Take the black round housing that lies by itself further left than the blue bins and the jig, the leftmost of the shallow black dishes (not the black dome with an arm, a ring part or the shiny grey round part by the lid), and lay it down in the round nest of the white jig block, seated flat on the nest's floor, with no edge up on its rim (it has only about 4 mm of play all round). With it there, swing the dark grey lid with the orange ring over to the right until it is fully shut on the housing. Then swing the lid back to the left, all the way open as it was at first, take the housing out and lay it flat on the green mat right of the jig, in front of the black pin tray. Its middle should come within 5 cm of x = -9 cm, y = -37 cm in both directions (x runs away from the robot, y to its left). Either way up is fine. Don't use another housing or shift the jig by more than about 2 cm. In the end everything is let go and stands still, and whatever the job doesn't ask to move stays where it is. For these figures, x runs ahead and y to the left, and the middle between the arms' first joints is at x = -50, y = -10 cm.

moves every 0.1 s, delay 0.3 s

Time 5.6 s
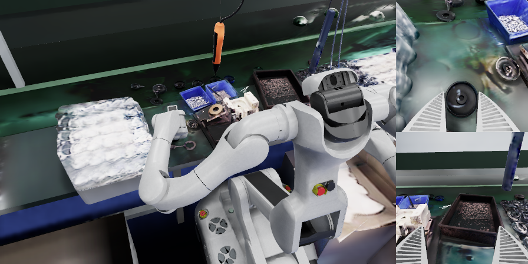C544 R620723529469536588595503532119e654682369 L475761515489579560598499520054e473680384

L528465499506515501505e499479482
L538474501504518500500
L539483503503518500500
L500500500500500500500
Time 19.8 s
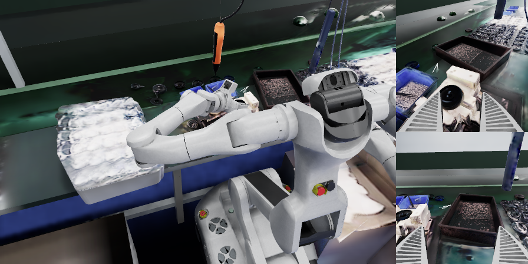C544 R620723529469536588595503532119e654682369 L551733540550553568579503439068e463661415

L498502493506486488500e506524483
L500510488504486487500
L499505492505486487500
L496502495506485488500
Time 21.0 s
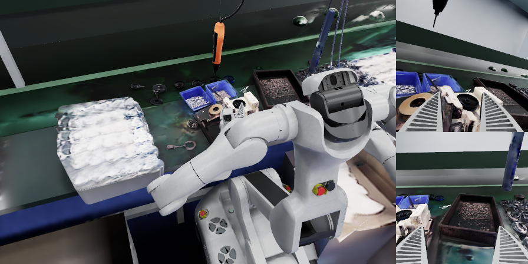C544 R620723529469536588595503532119e654682369 L542734535510512599595471494068e476693397

L485508495498493482494
L483508496497493482500
L483507495497494481494
L485505495497494481500
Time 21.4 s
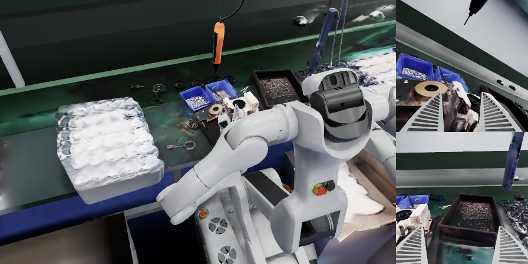C544 R620723529469536588595503532119e654682369 L537737533499513599585448507063e482700394

L484506495497494482495e502500489
L484505495497494482500e502499488
L486508493497494481495
L486506494497493481500
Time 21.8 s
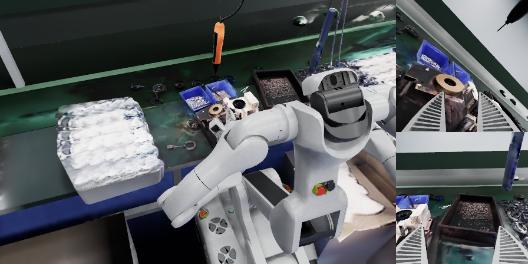C544 R620723529469536588595503532119e654682369 L530741531494518598568428517055e483699391

L484506495497493482494
L485505496497494483500
L491502497499497490500
L493501497499497491500
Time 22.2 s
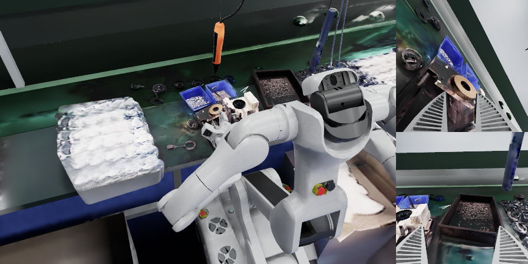C544 R620723529469536588595503532119e654682369 L524745528491525596544414526048e483698388

L491504497498496490500
L491502497499497491500
L493502498499497492500
L494501498499497493494
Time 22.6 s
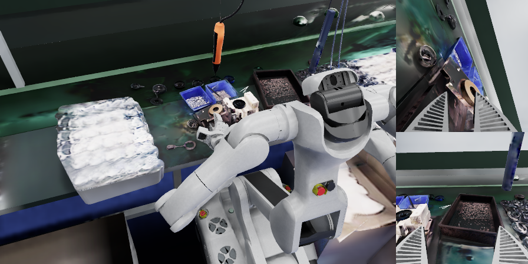C544 R620723529469536588595503532119e654682369 L520747527491529595527409531044e481696386

L494500498499498494494
L494501498499498494500
L495502498499498494500
L497501499500498495500
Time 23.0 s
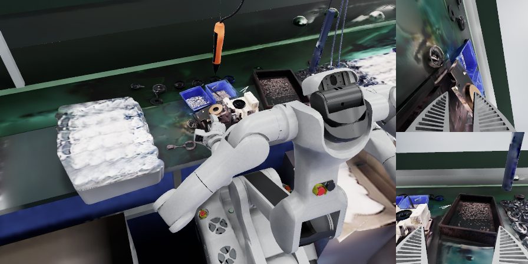C544 R620723529469536588595503532119e654682369 L518748526490532594516407533040e480694385

hold
hold
hold
hold
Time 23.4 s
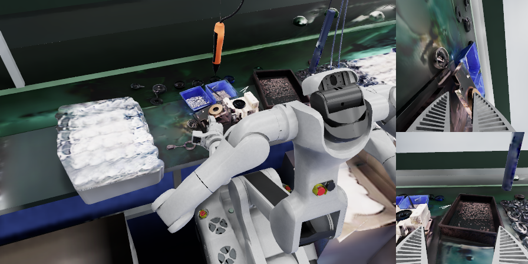C544 R620723529469536588595503532119e654682369 L516749526491534594509407534038e480693384

hold
hold
L498503510
L497506519
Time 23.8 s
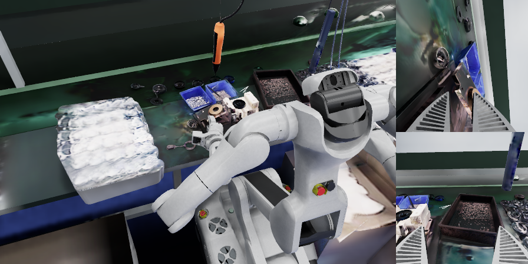C544 R620723529469536588595503532119e654682369 L516749526491534594509406534038e480693384

L498503521499502504500
L498496519500504508500
L498485512500506514492
L499480505500508518492
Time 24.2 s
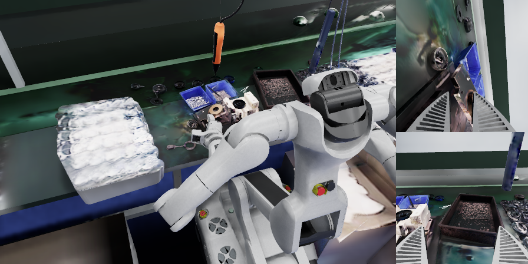C544 R620723529469536588595503532119e654682369 L515750530490534594509407535038e480695386

L501475503501509519495
L503477502500508519500
L506478503500508518500e491485504
L508478504500509518500
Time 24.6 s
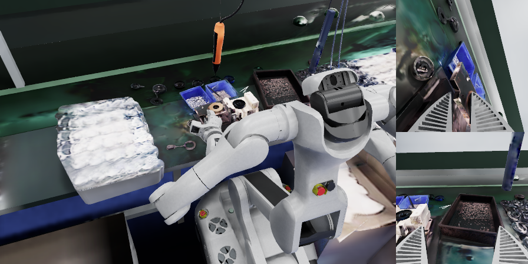C544 R620723529469536588595503532119e654682369 L514745534491533594530411534030e477691390

L509480503500509518500
L509480504500509519500
L511481505500509519500
L512482505501510518500
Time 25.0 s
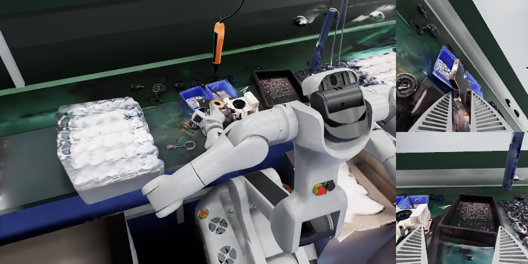C544 R620723529469536588595503532119e654682369 L516736534494531595555422529030e473685392

L513483505501510518500e496490501
L513485505500509519500e498494500
L517492503499509518500
L517489505501509517500
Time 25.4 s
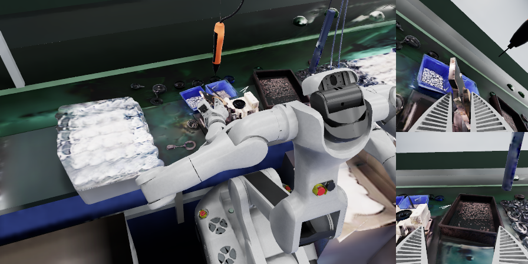C544 R620723529469536588595503532119e654682369 L520728537498529596577439520030e469679395

L516488506502509518500
L517490506501509518500
L517491507502509518500e501506504
L518491508503509519500e503510504
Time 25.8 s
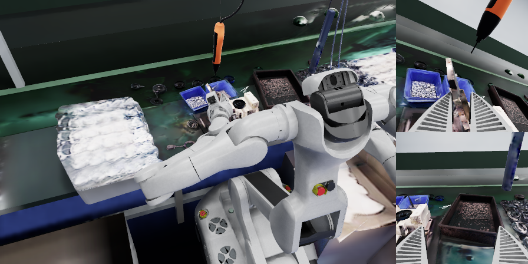C544 R620723529469536588595503532119e654682369 L526723539503529596592461509030e469677396

L520498506501509518500
L520496507502509518500
L519495508503509518500
L518497508502509517500
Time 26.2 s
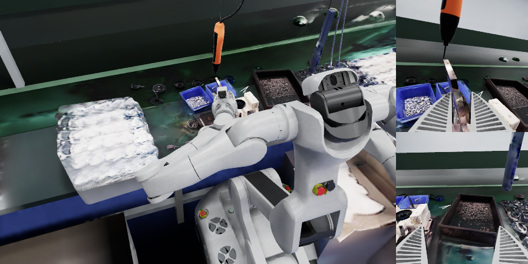C544 R620723529469536588595503532119e654682369 L533720541508528596599486496030e469678399

L517499508502509518500
L517499508503509518500e504509514
L517501508503509518500e504509515
L517506506502509517500
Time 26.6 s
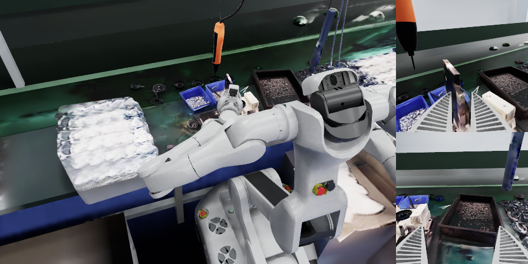C544 R620723529469536588595503532119e654682369 L541720544513529595598511483030e469680405

L515504507502509517500
L513504508503508518500
L512505509503508518500
L512506509503509517500
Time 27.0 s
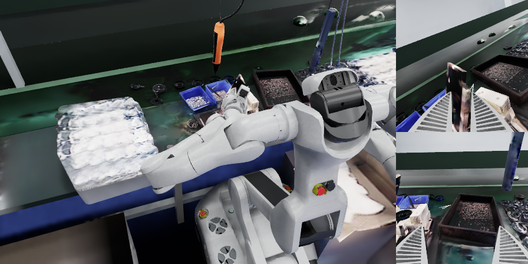C544 R620723529469536588595503532119e654682369 L549722546519530593589536471030e470683411

L507506508504509517500
L504506507504509518500
L501506506504509518500
L498504506504508518500
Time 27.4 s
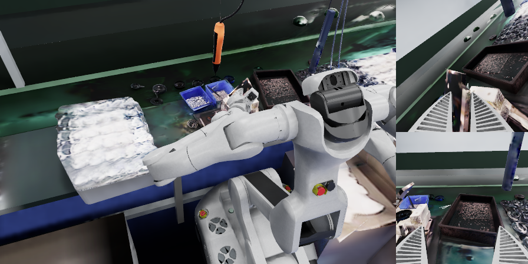C544 R620723529469536588595503532119e654682369 L557725548524532592572557461030e471683418

L497504505504508518500
L496504505504509517500
L496505504505509517500
L497504504507509517500e498494503
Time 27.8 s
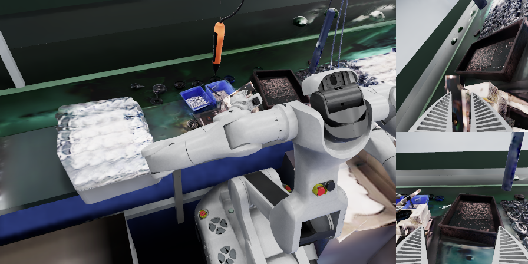C544 R620723529469536588595503532119e654682369 L560728548530535589550574455030e470680423

L498504503507509516500e499496501
L498507502507509516500
L499509501507508515500
L499509501506507514500
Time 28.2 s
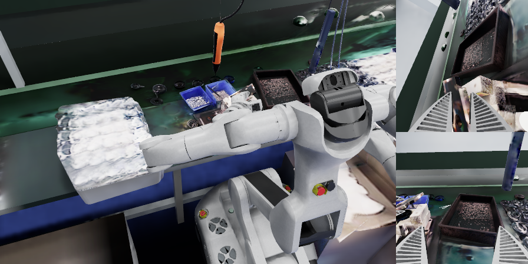C544 R620723529469536588595503532119e654682369 L562731548534536587524586455030e469676426

L499509501505505512500
L498507502504503509500
L498504502503501505500
L498503502
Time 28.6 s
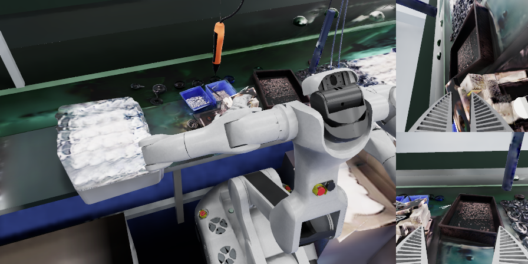C544 R620723529469536588595503532119e654682369 L563735547537536586500592461030e468676426

L498503502
L498504501
L498504500
L499505500
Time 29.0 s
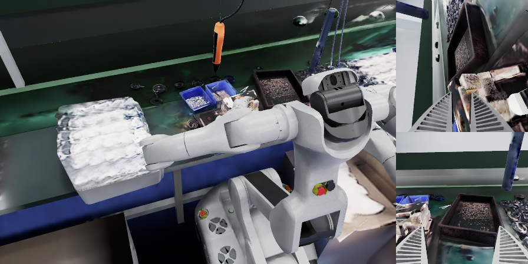C544 R620723529469536588595503532119e654682369 L563737547537536586494593463030e469677427

L499505501
L498503501
L497502501
L496501501
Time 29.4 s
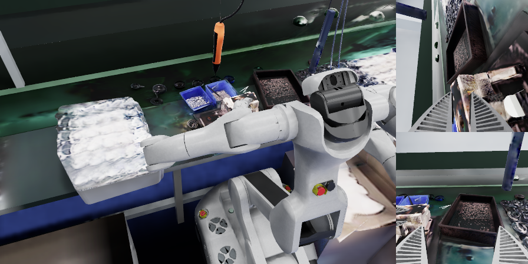C544 R620723529469536588595503532119e654682369 L564739547537536586494593464030e469677427

L496501501
L497501501
L497501501
L498500501
hold
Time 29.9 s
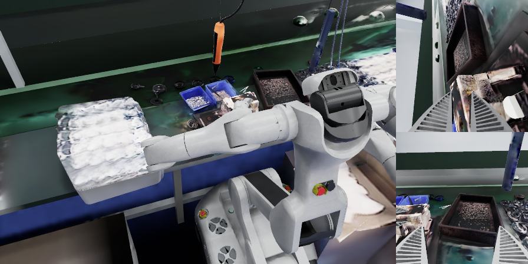C544 R620723529469536588595503532119e654682369 L564739547537536586494593464030e470678427

hold
L497494503499499499500
L495487505498499497500
L496481505496496491500
L496477505495493486500
L496481504495491484500
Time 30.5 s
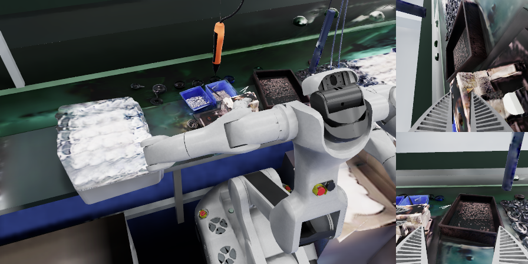C544 R620723529469536588595503532119e654682369 L563739547536537586495592462030e469677427

Re507500501 L496487502495490484500
Re508500501 L496490501495490485500
L497490501495490485500
L498490501496490484500
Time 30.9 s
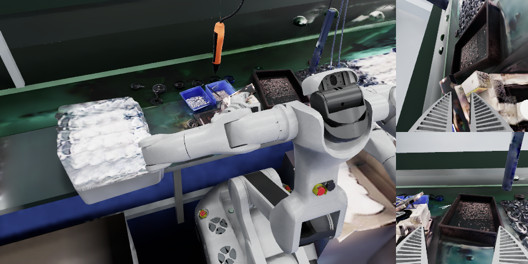C544 R620723529469536588595504532119e654682369 L560732549534537587518588456030e468676426

L498490500497490483500
L499491499497490483500
L499492498497490483500e507520486
L497491497497491483500e507519483
